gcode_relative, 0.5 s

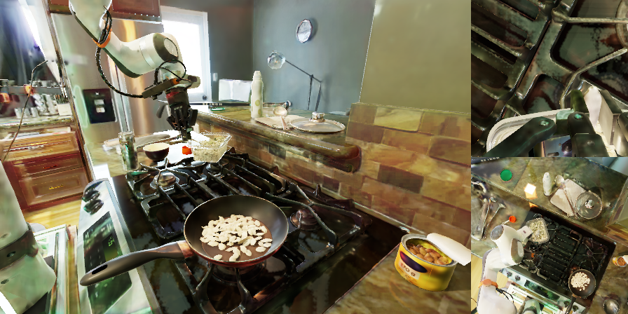R 474 209 161, 1 -36 -93, -47 82 -32, 15. Camera 197 -540 373, 50 79 -35, 84 -54 -1

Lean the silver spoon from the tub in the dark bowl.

G91 G1 X-6.6 Y-1.7 Z22.7 A-1.5 B4.1 C-0.3 S0.0
